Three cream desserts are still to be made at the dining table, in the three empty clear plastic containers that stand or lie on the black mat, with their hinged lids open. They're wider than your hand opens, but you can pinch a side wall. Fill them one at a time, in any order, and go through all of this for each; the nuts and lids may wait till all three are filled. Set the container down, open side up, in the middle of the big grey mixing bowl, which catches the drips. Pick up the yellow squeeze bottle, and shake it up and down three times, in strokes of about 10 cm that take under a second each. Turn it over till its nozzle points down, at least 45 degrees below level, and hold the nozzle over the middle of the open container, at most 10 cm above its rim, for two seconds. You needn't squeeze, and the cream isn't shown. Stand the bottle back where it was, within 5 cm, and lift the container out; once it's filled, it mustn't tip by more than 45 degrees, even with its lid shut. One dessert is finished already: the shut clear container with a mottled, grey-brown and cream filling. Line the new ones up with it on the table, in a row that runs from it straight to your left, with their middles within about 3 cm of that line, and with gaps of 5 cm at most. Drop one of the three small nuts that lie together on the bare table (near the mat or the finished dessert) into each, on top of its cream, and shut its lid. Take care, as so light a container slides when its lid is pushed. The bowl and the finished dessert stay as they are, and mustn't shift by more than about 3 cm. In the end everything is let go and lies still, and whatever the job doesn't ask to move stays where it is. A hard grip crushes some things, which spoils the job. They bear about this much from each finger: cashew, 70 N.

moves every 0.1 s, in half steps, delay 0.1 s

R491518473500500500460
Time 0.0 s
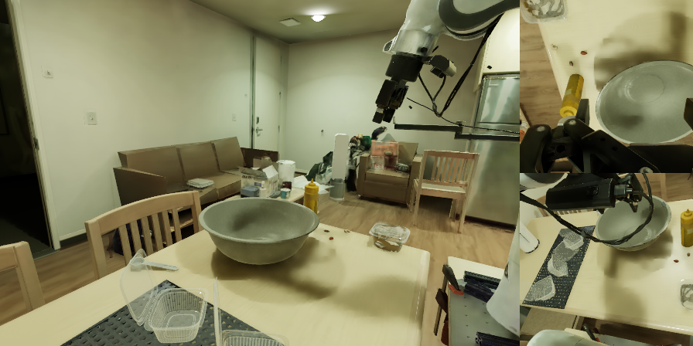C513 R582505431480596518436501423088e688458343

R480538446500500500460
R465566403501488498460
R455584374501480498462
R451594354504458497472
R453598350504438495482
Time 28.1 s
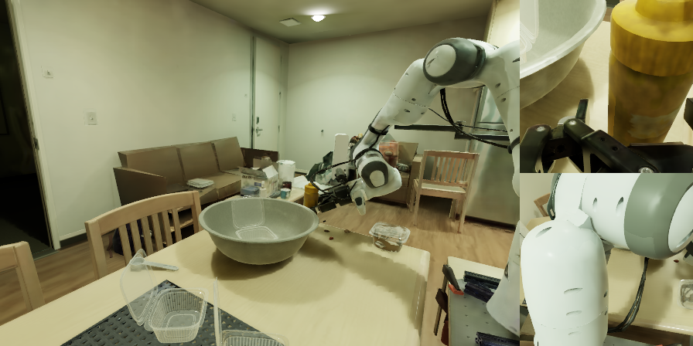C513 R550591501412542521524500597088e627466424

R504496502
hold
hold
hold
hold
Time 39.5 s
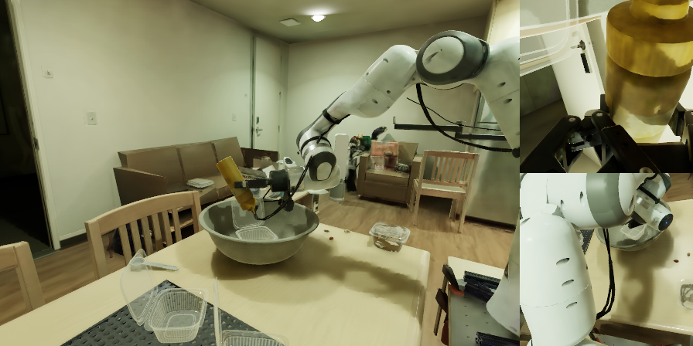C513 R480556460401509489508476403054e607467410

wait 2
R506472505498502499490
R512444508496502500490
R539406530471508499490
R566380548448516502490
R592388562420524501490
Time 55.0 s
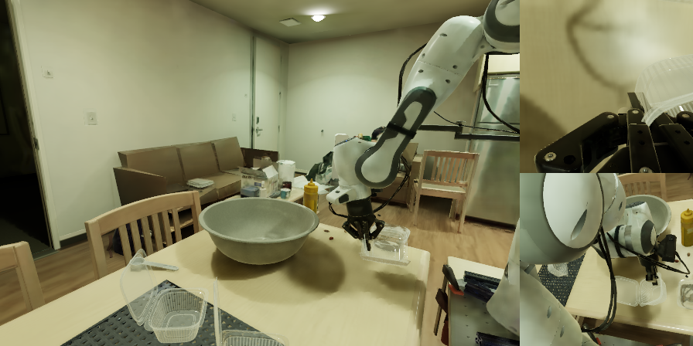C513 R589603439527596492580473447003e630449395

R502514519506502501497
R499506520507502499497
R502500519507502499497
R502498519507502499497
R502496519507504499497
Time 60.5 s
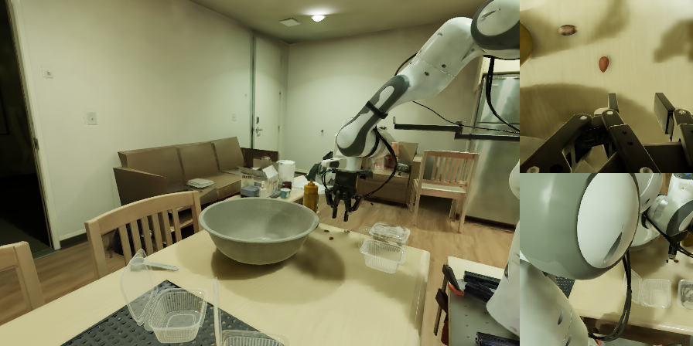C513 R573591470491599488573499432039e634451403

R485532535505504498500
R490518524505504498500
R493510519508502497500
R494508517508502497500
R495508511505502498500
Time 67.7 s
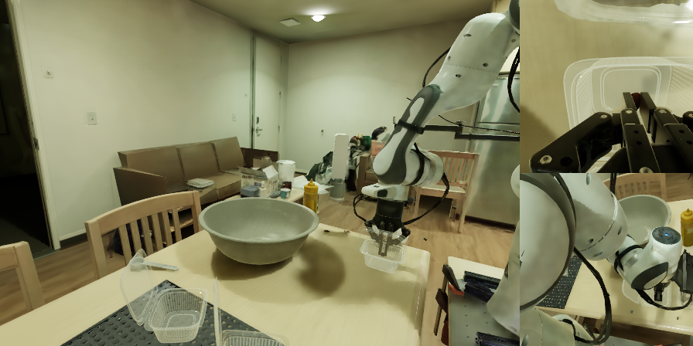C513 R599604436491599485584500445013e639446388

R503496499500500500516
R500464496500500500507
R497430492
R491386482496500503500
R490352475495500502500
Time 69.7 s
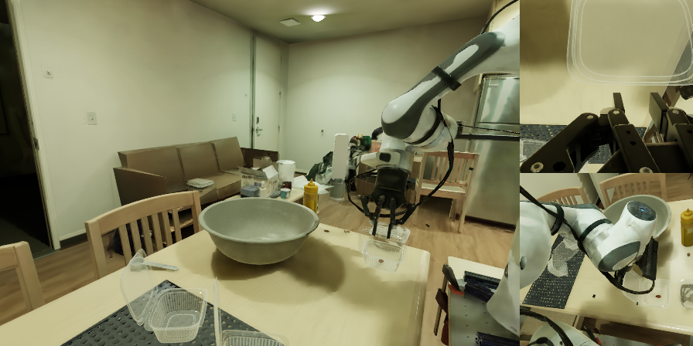C513 R581574406476590463585501447030e658445356

R528504547
R530498552
R534496554
R540498559495498496500
R545500564494498495500
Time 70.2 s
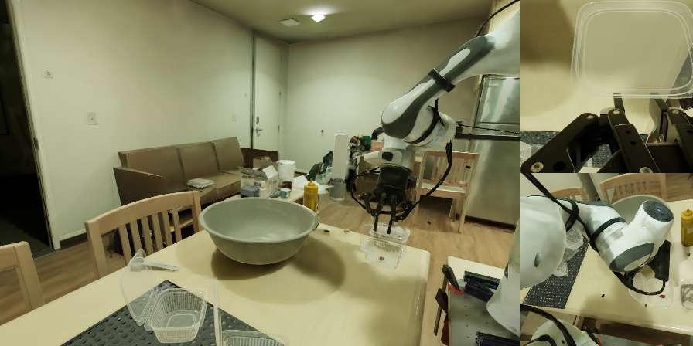C513 R585575415474590465584503446030e656444360

R551514569493498497500
R555528575491496496500
R555548575491496496500
R553566575492496494500
R546584567494496495500
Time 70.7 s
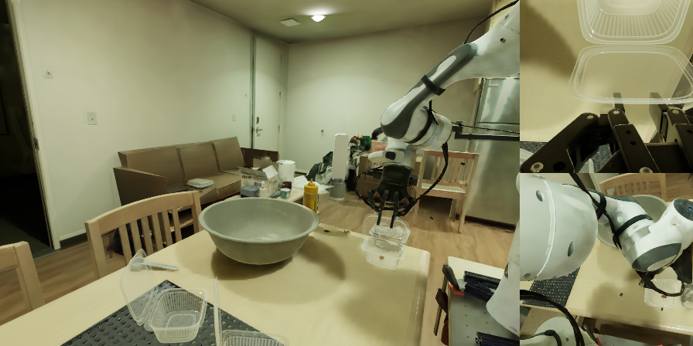C513 R594577428473590464584503446030e653443368

R541596562494496495500
R531594546495496493500
R521586535495498496500
R511568523
R506554516
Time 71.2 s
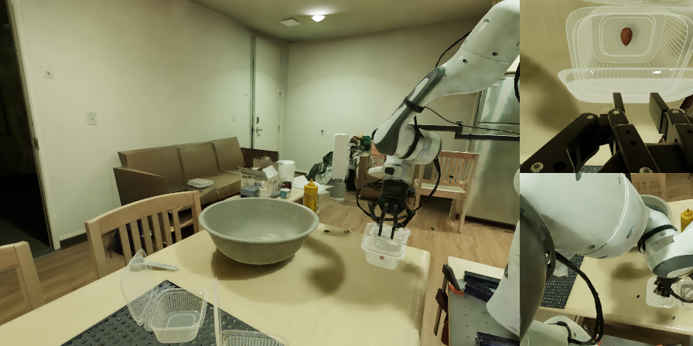C513 R600591436475589463585502447030e645444385

R505538513
R504530511
R505520509
R504516506
R504512506
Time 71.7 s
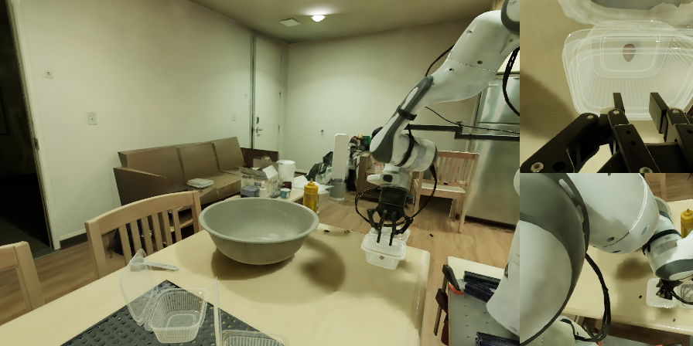C513 R600596437475589462585501447030e642446391

R504510506
R504510506
R505510504
R505510504
R501508503
R499506502
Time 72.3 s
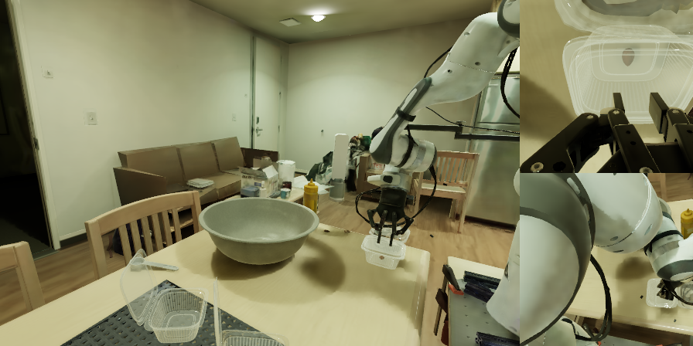C513 R600597438475589462585501447030e642446392

hold
hold
hold
hold
hold
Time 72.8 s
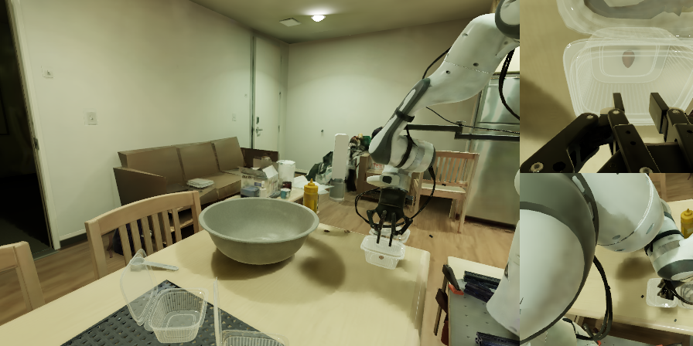C513 R600597438475589462585501447030e641446393

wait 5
R499480497499500497507
R496460498499500497507
R473438478499500497505
R449418458
R415408423495504496500
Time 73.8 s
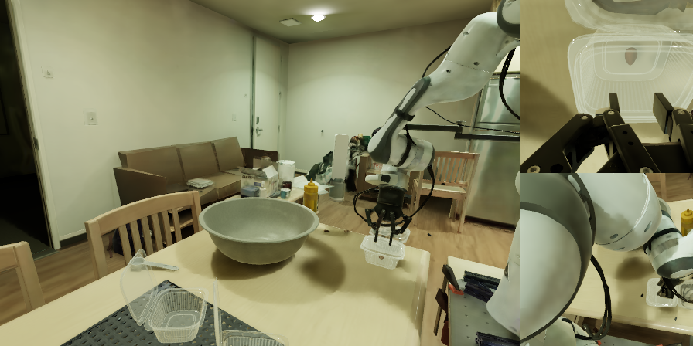C513 R598596438476589462585500447038e642446391

R392406397495506493500
R382416376484516483500
R380426366477526473500
R384434368466536464500
R380440375461542457500
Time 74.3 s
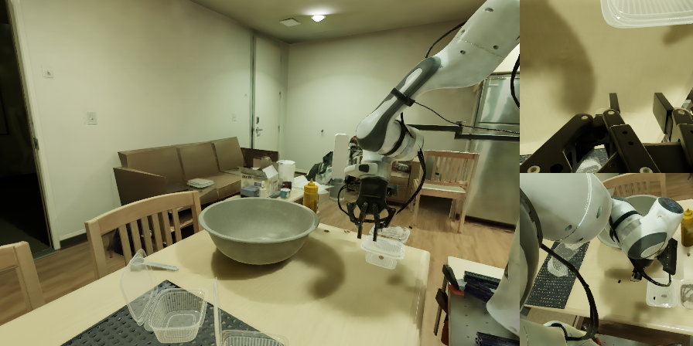C513 R579585422481589458583492444038e643444381

R375444382456546452500
R371450386454548449500
R366458386450546447500
R364460385449546444500
R362462386449546444500
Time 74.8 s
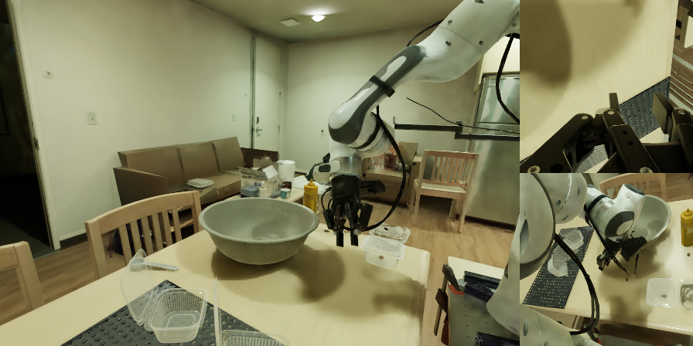C513 R554577396492580440556453431038e634446384

R361464388449546444500
R360464390449544444500
R357464391449544444500
R356470394454538449500
R353474395457534455500
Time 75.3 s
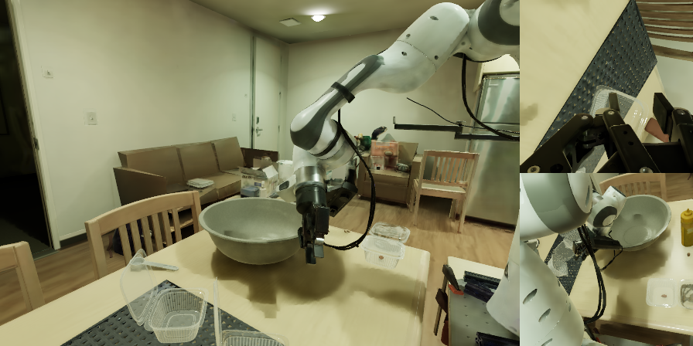C513 R529574374495561421516423439038e617454393

R355488396467524466500
R357498395477516478500
R383510403486508487500
R409518409493506492500
R441508443495504493500
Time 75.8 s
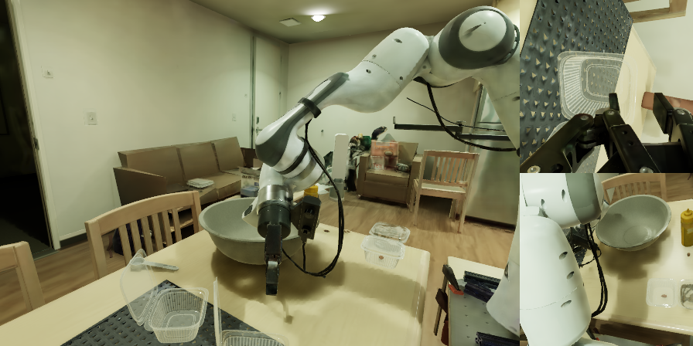C513 R506577353494550414497413450038e601465397

R466494474495504496500
R478480500497504496500
R484472510497506496500
R488470512497504496500
R490472511
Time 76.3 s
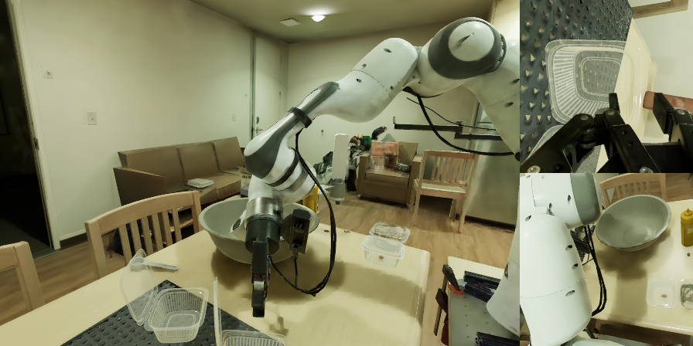C513 R501580347494549413495413451038e596470397

R496474509
R503478504
R509484500
R511488496
R510492498
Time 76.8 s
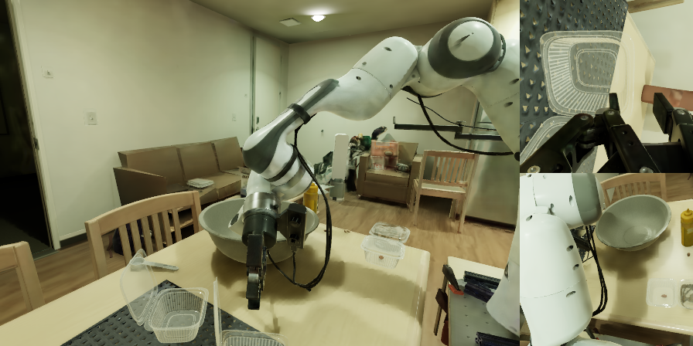C513 R499578348493548413493412452038e596470397

R508498497
R507500499
R506502501
R506504501
R506504501
R506504501
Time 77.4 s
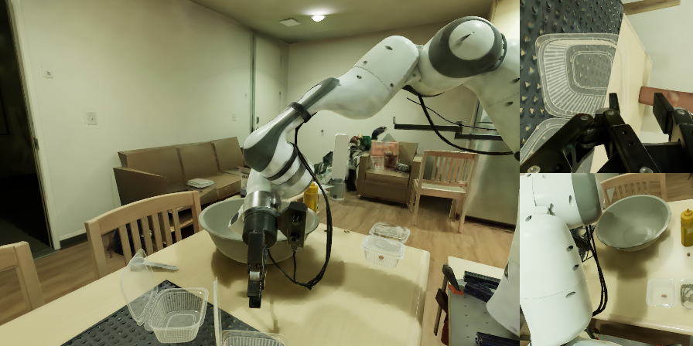C513 R499577348494548412493412453038e596470397

R504502502
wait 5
R498514481501500503500
R497526461
R495540437502500505500
R489552421503500508500
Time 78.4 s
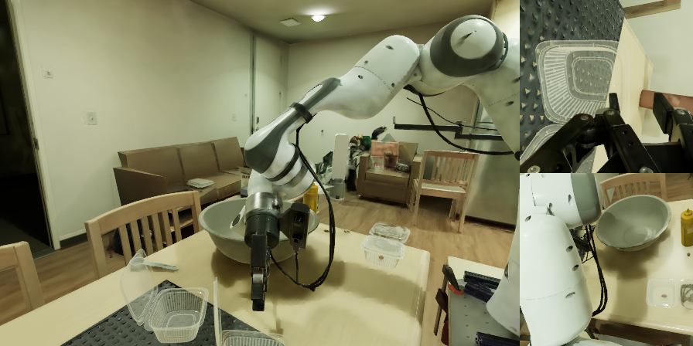C513 R501577346495548412493412453038e597469397

R484554423500502509500
R481552429500502509500
R481542448498504508500
R478534463499504506500
R479526479499504506500
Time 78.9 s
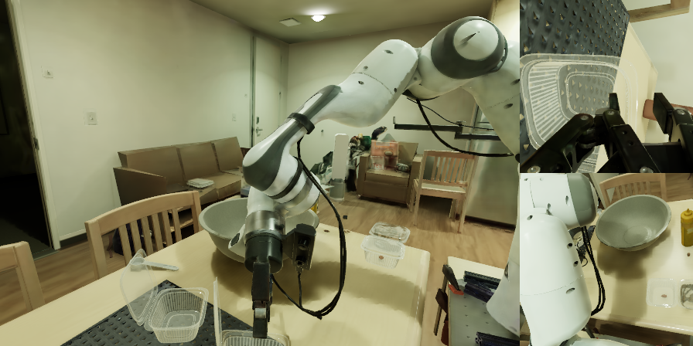C513 R502584334496549413494413451038e594471394

R477520487499504506500
R478514491499504506500
R478514491498504508500
R478514491498504508500
R478514491498504508500
R482512491499504506500
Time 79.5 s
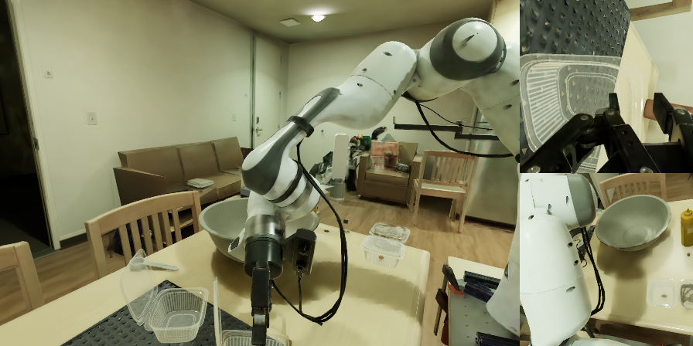C513 R501585332495549413495413451038e593472394

R486510493
R488504497
R492500498
R495498502
hold
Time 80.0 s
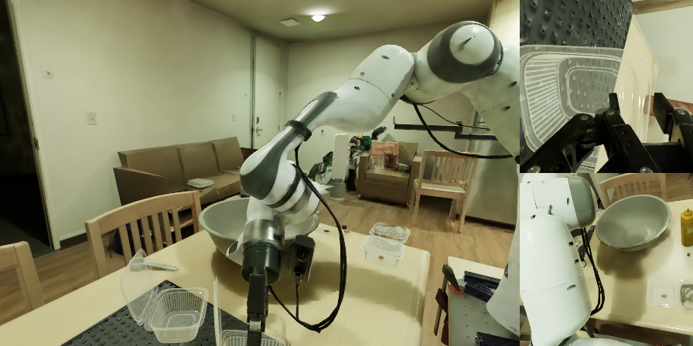C513 R499587331492549413496413452038e591474393

hold
hold
hold
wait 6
R503500499499498497463
R503500499499498497463
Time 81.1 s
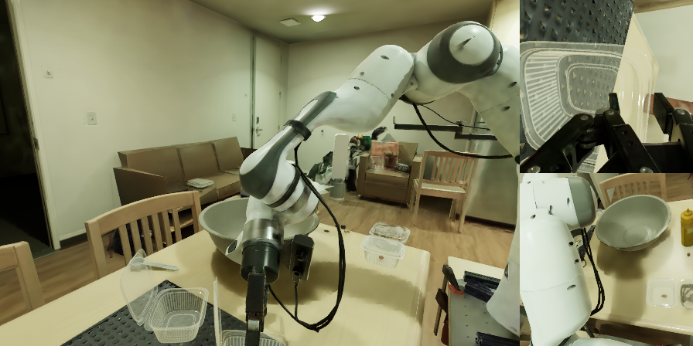C513 R499587331492549413497413452038e591474393

R503500499499498497466
R503498499499498497476
R503498499499498497485
R503498499499498497495
hold
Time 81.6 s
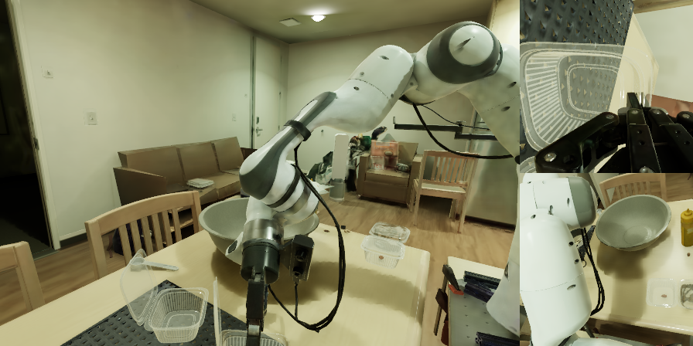C513 R499587331492548413496412452003e591474393

hold
hold
hold
hold
hold
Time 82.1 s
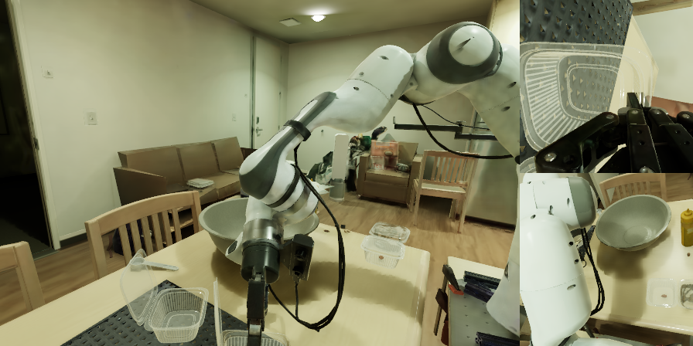C513 R499587331493548413496412452003e591474393

hold
R500472500
R500442500
R498406513505504498497
R501380525511508496497
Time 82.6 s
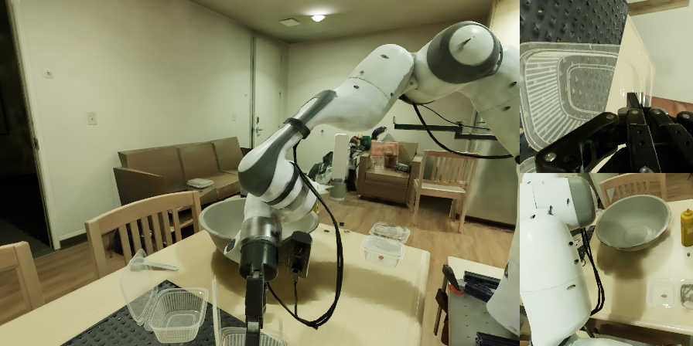C513 R498584331494548412495412453003e593472393

R503366563529520485497
R507362599544534473497
R513376633561546461497
R515390652572556453497
R514416663577562451497
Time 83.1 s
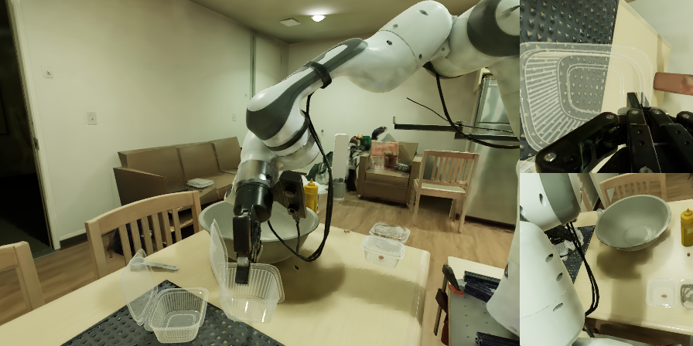C513 R494562346490567426474426437003e604460387

R507438668579566452497
R497470672577566451497
R490494673575564452497
R486522671573564451497
R480542670571562450497
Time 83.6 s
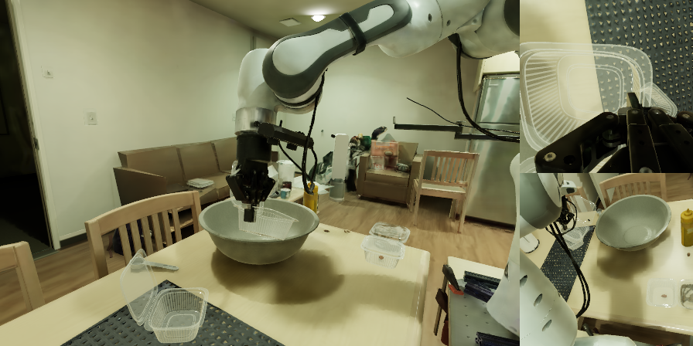C513 R496552380498597474430480431003e611455382

R474564663562556455497
R468578658555548460497
R465592654535532473497
R465598650519520483497
R469602647507508490497
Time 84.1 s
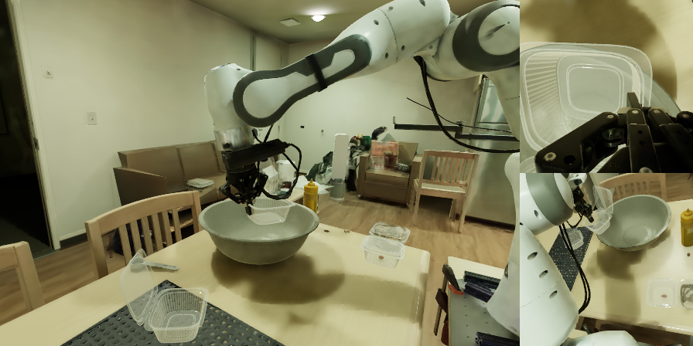C513 R495561410520598508413522457003e597465384

R474602645
R474606641
R474612636493494501497
R471620615492492503497
R469626596493490505497
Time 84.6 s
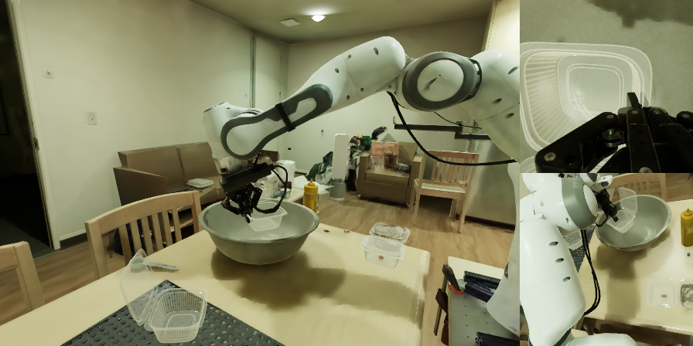C513 R494579438527596512411529465003e586481393

R469618559493490505497
R471606528493488505497
R471584508493488505497
R476564499493490505497
R479546498495490506497
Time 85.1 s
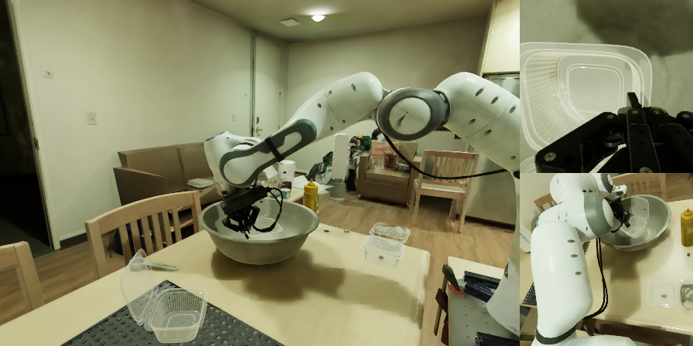C513 R493600451527595512411530465003e580496400

R481536498495490506497
R483526498495490506497
R486520497493492505497
R486514497493492505497
R488514497493492505497
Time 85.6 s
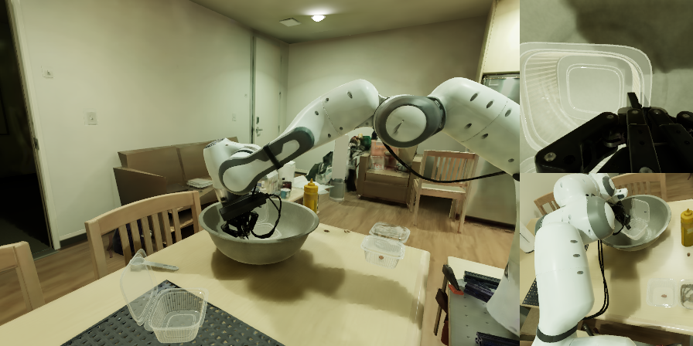C513 R492604451527596512411530465003e579499400

R488512497493492505497
R491514496493492505497
R491512496493492505497
R494510495494494504497
R498506495494498504497
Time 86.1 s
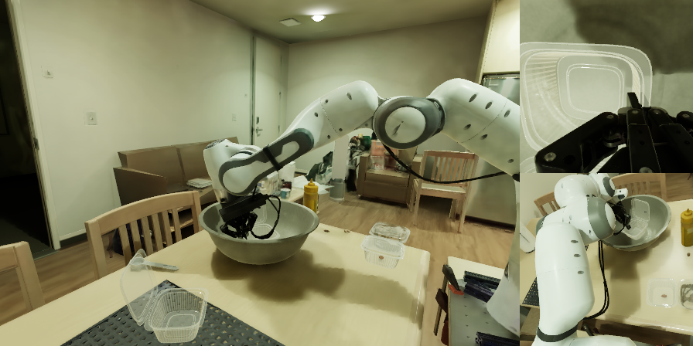C513 R490605451525596513412528462003e579500400

R499502493
R501500494
R503498495
R503498495
R504498497
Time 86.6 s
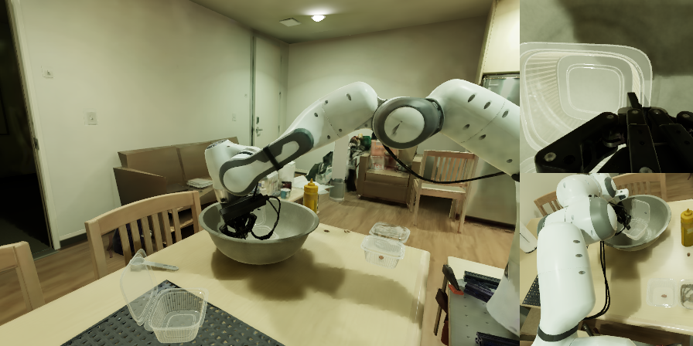C513 R490606451524597510412526460003e579500401

R504498497
R505498498
R504498500
R503496499
R503496499
R503496499
R503496499
hold
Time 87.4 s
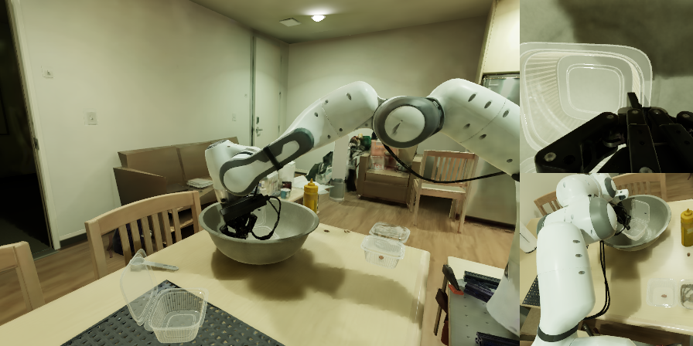C513 R490606451524597510412526460003e579500401

hold
hold
hold
hold
R499500502501500498540
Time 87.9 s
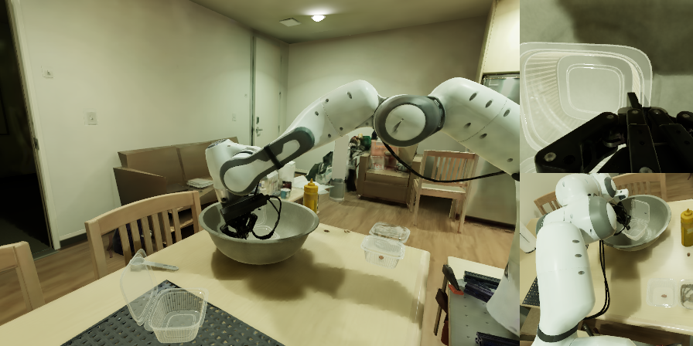C513 R490605450524597510412526460003e579499401

R497500501501500498540
R492470498501500498540
R485440495501500498540
R487392489498506499540
R495354482495512496540
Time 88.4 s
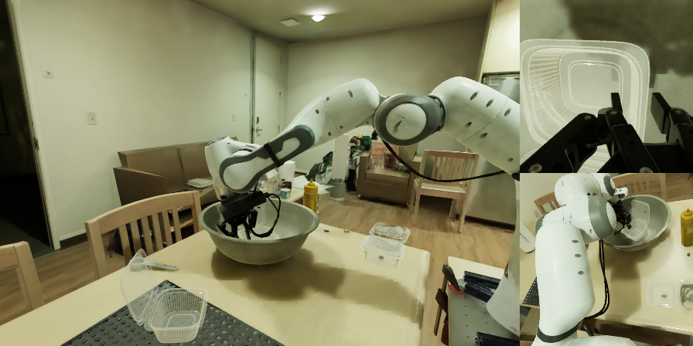C513 R489602450523597510412525461038e580498401

R533340478485532495540
R567340477476550495536
R607364481466572497527
R636386486456586499518
R658408486452596503508
